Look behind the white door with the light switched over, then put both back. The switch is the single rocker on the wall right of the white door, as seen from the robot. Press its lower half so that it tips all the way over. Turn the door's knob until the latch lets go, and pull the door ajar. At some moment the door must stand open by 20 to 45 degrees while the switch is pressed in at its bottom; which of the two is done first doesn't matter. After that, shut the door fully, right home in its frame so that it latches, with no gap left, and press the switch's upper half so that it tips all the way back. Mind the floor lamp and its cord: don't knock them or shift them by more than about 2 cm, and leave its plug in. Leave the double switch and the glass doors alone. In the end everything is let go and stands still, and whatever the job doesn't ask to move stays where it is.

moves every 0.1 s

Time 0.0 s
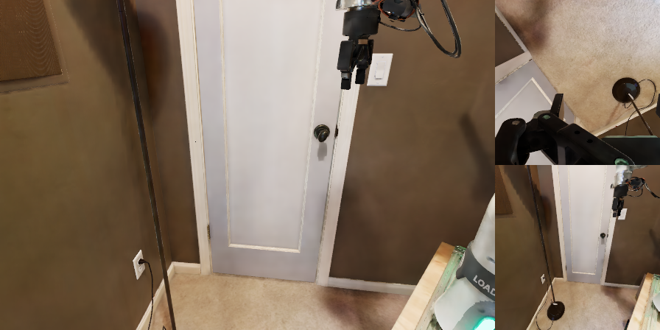C524 R564522419504600502436504423085e615442310

R509498512502502501460
R519497523503504501460
R525496532504506502460
R531494540505506502460
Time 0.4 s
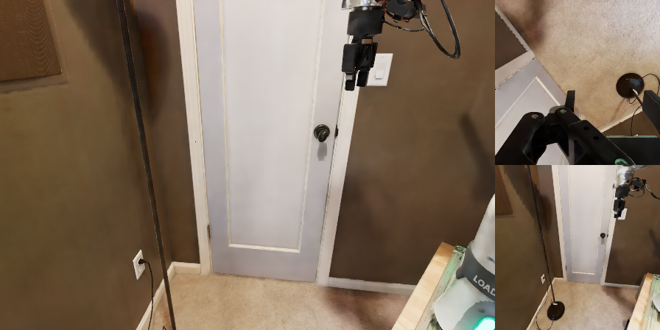C524 R568522423501600504432504426060e614442311

R533493544506506501460
R533493546506506501460
R525494535505505500460
R525495536505505500463
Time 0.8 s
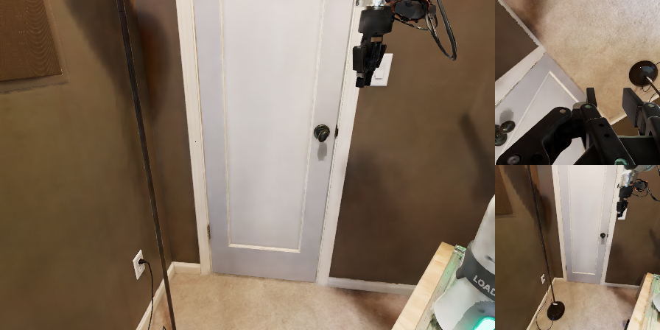C524 R576520434499600508427505432025e613441314

R527494538505505500471
R531493543506506500480
R526494535505504500489
R526494536505505500500
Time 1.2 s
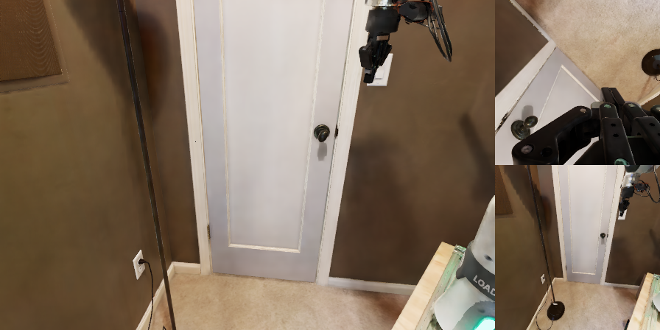C524 R583519443498599513423507437000e611441318

R527494538506506501500
R530493543507507501500
R524495534505505501500
R524495535505506501500
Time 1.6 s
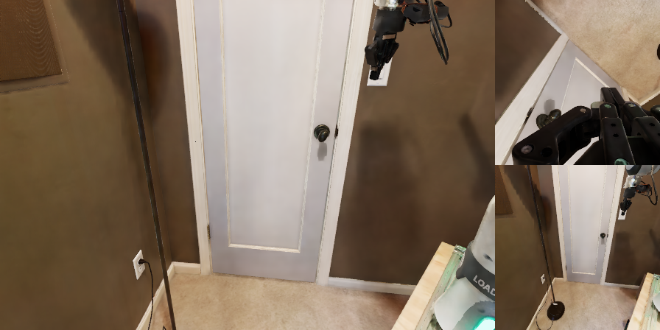C524 R591518452499598518419510442000e610440322

R524494538505506502500
R527493543506508503500
R522495535505506503500
R523495537506507503500
